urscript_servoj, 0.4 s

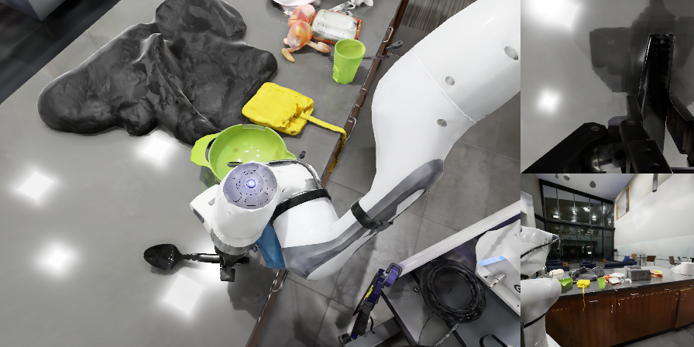R joints 43 30 23 -114 -25 152 19, 266 601 24, 9 18 -98, -90 44 0, 20. Camera 36 618 746, 47 -21 -86, -43 -90 -1
servoj([0.7502, 0.5302, 0.4057, -1.9860, -0.4316, 2.6616, 0.3265])
rq_move(194)

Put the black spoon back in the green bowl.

servoj([0.6244, 0.2959, 0.5228, -1.9787, -0.2041, 2.4022, 0.2126])
rq_move(254)
